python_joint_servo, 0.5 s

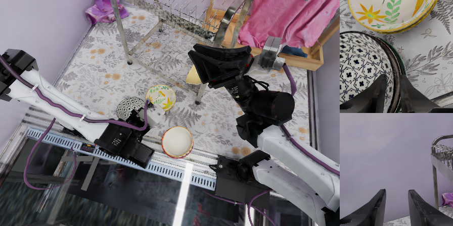R joints 41 53 22 69 -21 27, 170 -47 386, 30 76 58, 95 -28 -13, 24. L joints -103 83 44 -55 -55 -69, 82 96 93, 84 -13 -53, -37 -85 -38, 14. Camera -135 -64 705, 39 11 -91, 26 -96 0
right.servo_j([0.720, 0.924, 0.388, 1.203, -0.364, 0.463])
right.gripper.move(0.024)
left.servo_j([-1.801, 1.451, 0.762, -0.967, -0.958, -1.196])
left.gripper.move(0.014)

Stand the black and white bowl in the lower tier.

left.servo_j([-1.804, 1.463, 0.774, -0.965, -0.959, -1.202])
left.gripper.move(0.000)
